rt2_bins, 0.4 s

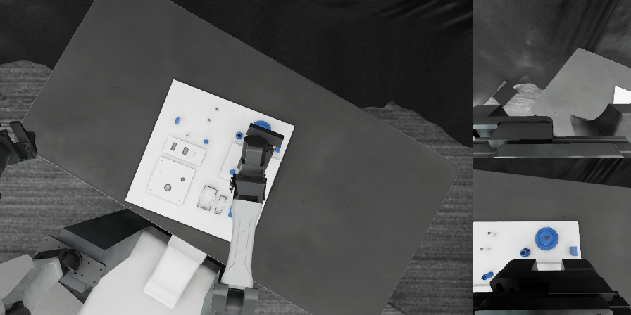R 508 -80 37, 49 6 -87, 12 -99 0, 10. L 274 451 221, 60 43 -67, 57 -82 -3, 74. Camera 442 -57 1194, 4 2 -100, 47 -88 0

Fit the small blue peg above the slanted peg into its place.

0 129 130 157 132 115 128 255 128 128 128 128 128 128 0
